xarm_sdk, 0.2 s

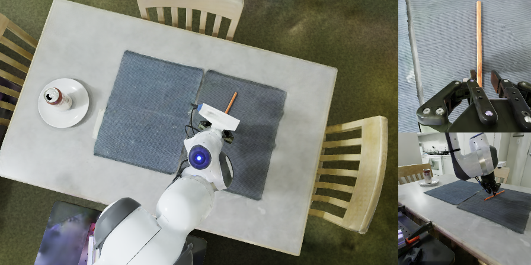R 611 -225 35, 47 -11 -88, -21 -98 2, 30. Camera 391 -190 1253, 14 3 -99, 26 -97 1
arm.set_servo_cartesian([611.2, -224.7, 35.5, 179.0, -28.8, -11.5])
arm.set_gripper_position(290)

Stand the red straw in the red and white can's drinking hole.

arm.set_servo_cartesian([625.7, -225.4, 15.8, 180.3, -29.8, -11.8])
arm.set_gripper_position(286)
